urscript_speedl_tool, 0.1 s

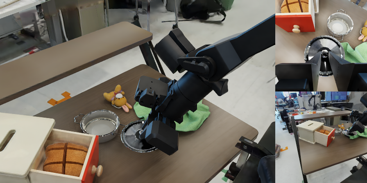R 18 456 453, -55 83 9, 15 0 99, 14. Camera 540, 0 61 79, 100 0 0

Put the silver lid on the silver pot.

speedl(in_tool([0.026, 0.008, -0.010, 0.03, 0.04, -0.05]), a=5)
rq_move(255)
